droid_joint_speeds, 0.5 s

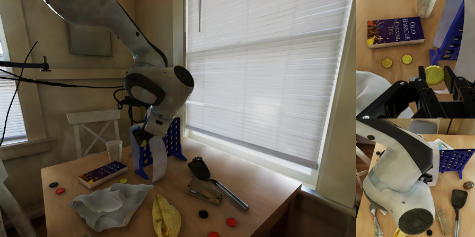R joints -31 17 20 -123 47 123 47, 551 45 220, 5 70 -71, 100 -2 5, 31. Camera 181 -517 461, 69 69 -23, 70 -71 -1

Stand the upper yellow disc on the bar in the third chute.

[-0.01, 0.66, 0.02, 0.81, 0.30, -0.59, 0.12, 1.00]
